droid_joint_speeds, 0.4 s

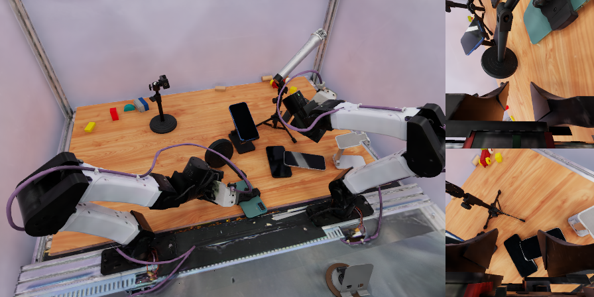R joints 29 60 37 -28 49 63, 278 -280 134, 72 -47 -51, -66 -70 -29, 85. L joints -68 60 15 9 -16 67, 177 77 70, 55 -61 -57, -53 27 -80, 46. Camera -403 163 779, 69 -16 -70, -23 -97 0

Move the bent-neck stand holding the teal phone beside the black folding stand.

[-0.40, 0.15, 0.38, -0.74, -0.22, 0.48, 0.00, -0.32, 0.64, -0.01, 0.80, -0.13, 0.37, 0.47]
